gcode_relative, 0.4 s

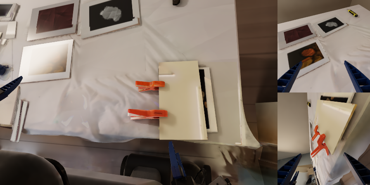R 121 -149 99, 88 32 -36, -34 -12 -93, 102. L 342 411 233, 76 -32 -57, -38 -92 2, 102. Camera 158 -199 699, 24 27 -93, 6 -96 -26

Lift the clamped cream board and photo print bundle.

T1 G91 G1 X3.9 Y2.1 Z-14.8 A0.0 B0.0 C0.0 S61.1
